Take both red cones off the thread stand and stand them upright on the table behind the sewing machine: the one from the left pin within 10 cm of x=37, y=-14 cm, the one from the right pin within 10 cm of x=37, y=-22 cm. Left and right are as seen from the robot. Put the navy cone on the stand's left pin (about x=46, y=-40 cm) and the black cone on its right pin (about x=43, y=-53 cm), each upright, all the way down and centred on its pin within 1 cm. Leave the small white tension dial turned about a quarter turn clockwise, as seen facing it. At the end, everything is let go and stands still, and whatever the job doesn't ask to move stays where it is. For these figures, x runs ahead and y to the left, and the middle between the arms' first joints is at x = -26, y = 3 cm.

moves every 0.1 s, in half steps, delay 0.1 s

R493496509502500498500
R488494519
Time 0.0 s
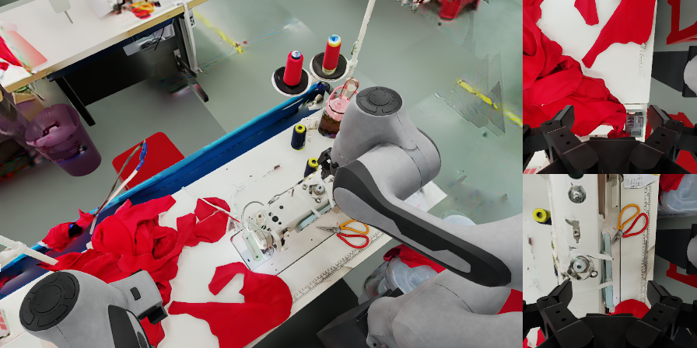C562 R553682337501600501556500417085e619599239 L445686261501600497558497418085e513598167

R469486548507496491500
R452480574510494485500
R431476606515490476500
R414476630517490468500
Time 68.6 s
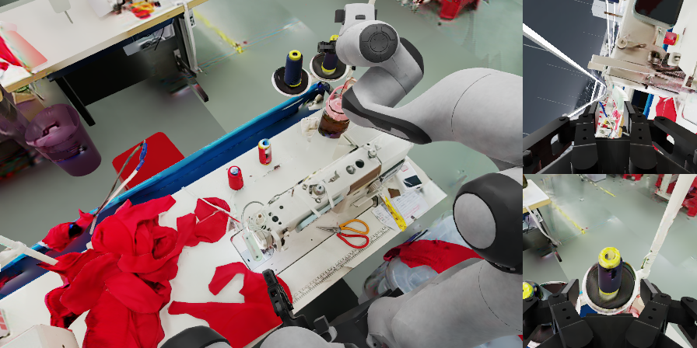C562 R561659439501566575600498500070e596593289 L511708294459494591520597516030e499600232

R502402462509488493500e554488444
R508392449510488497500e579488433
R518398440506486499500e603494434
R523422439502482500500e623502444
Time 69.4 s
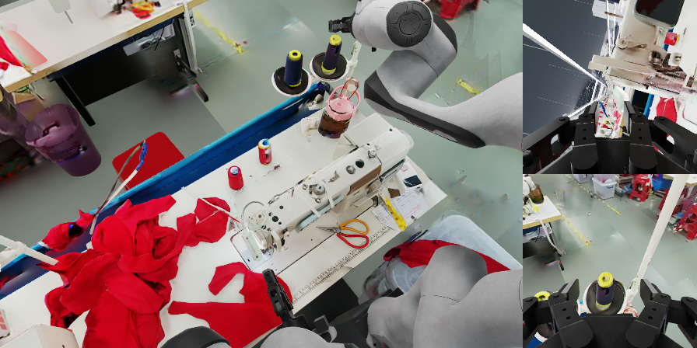C562 R564637433496561579599494509070e615593282 L510708295459493591520597516030e499599232

R487602459475470507500e629550540
R476610460475472507500e614552546
R472602463477474507500e598550546
R472580467483476506500e578542536
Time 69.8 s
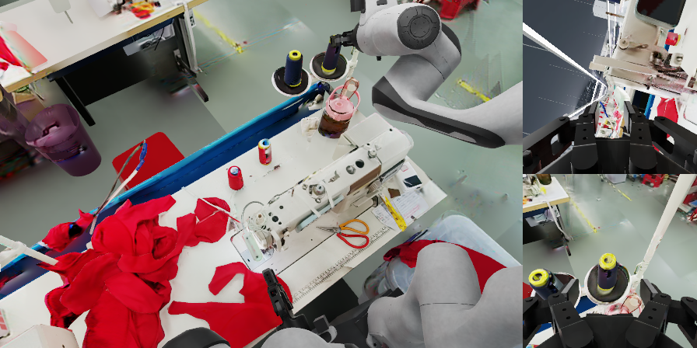C562 R564650431490569572598496517070e627597287 L510708295459493591520597516030e499599232

R477550472489480505500e561534521
R483530476492484505500
R487520477494486505500
R488518479494488505500
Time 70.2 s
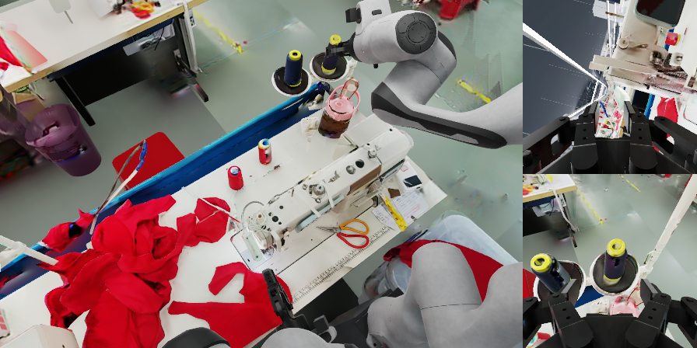C562 R563654430488571570598497520070e631600290 L510708295459493591520597516030e499599232

R490518479494488505500
R490518479494488505500
R490516481494490505500
R494512485495492507500
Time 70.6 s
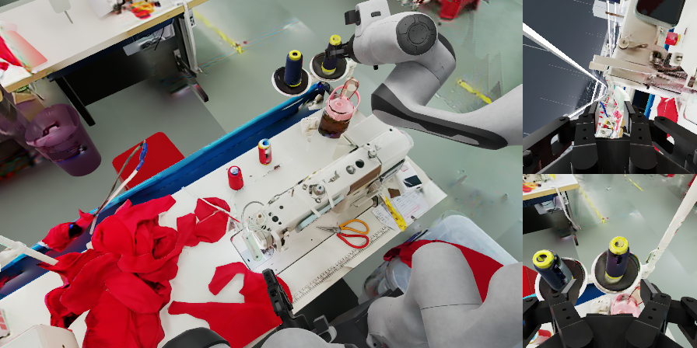C562 R562656429486571568597497523070e633601290 L510708295459493591520597516030e499599232

R497506492496496504500
hold
hold
hold
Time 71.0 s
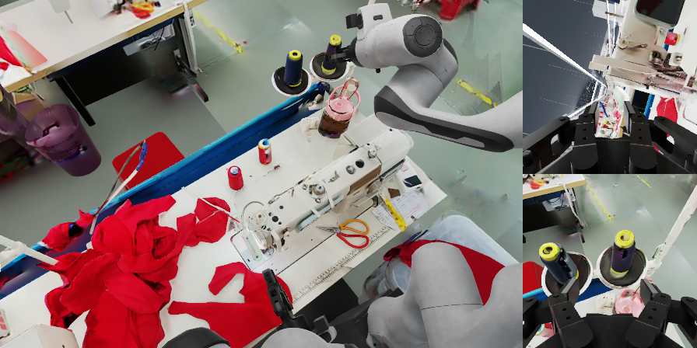C562 R561657427482572567597500526070e636602290 L510708295459494591520597516030e499599232

hold
hold
R500498504
R502498504
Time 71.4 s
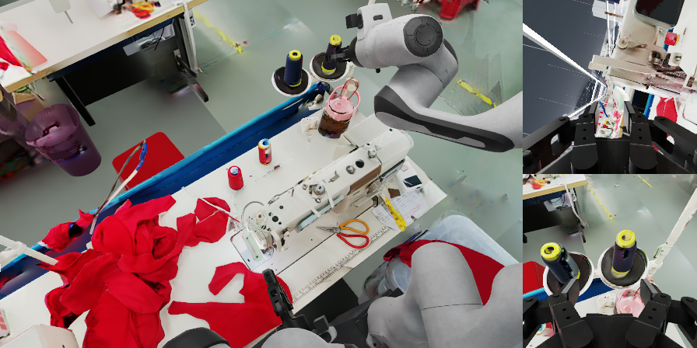C562 R561657427482572567596500526070e637603291 L511708295459493591520597516030e499599232

R502498504
R502498504
R502498504
R502498504 L507498507
R502498504 L514498515
R502498504 L534496534500504500500
R502498504 L554496554
R502498504 L568496571498506500500
R502498502 L573500580498504500500e500522540
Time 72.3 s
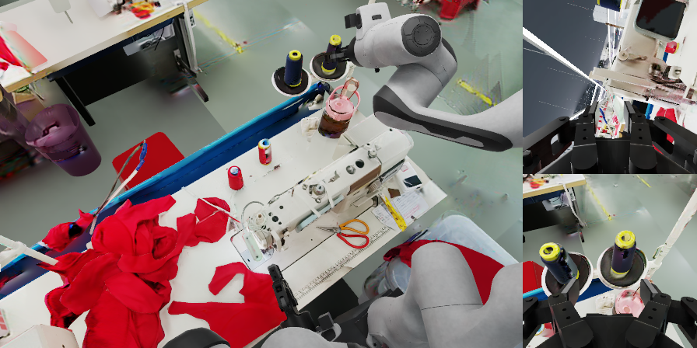C562 R561657428483572567597499526070e636602291 L516706300463492592521596517030e499599232

L569506575496504500500
L564510565
L549516547496502502500
L536522534
